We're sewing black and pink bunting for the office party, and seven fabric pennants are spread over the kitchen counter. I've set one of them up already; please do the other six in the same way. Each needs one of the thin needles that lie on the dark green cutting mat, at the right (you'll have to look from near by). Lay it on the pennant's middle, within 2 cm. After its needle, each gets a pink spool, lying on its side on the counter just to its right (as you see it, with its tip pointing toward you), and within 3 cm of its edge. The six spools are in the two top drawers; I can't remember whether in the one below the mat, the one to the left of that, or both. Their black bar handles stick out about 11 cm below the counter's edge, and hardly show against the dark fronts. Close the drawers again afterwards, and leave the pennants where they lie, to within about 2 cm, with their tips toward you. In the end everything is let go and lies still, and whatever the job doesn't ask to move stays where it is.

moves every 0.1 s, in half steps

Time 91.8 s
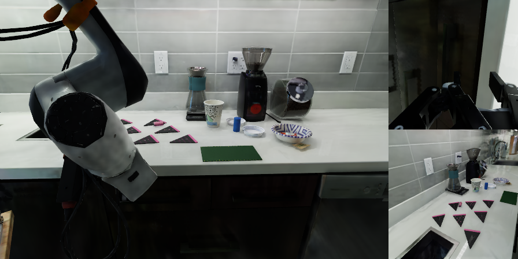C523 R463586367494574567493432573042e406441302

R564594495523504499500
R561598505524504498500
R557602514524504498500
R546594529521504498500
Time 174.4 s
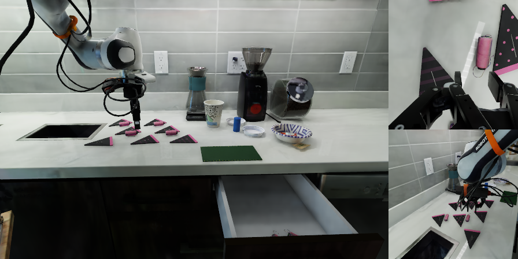C523 R448577443499600501469499595044e405457345

R571486421496482509528
R567492420496482509520
R562492419494482511511
R559490420494480511500
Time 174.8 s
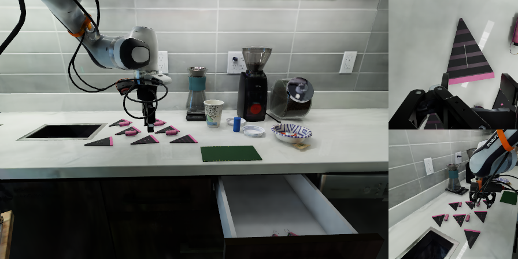C523 R461577434496600499462499592069e410456342

R558488421494480511500
R559486424496480509500
R560484425496480509500
R561484428496480509500
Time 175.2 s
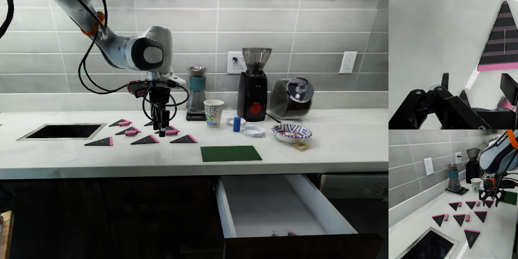C523 R472577425493600497454500589069e414456340

R562484429496482512500
R563484432496482512500
R566486434496482512500
R569490437496480509500
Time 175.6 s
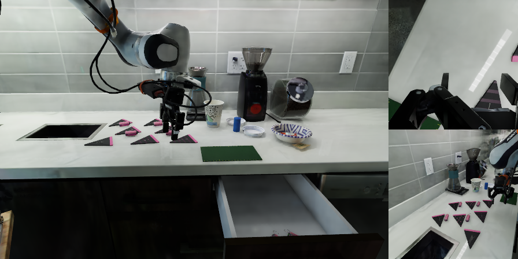C523 R483576415489599495447499585069e418457337

R570494439496480509500
R571498441496480509500
R573500442494480511500
R573500442494480511500
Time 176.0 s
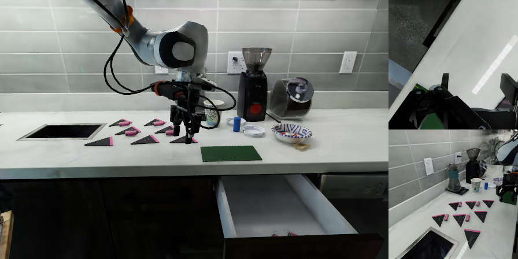C523 R494575406487599493439498579069e423458336

R576500441494482511500
R576498441496482509500
R577498443496482509500
R577498443496480509500
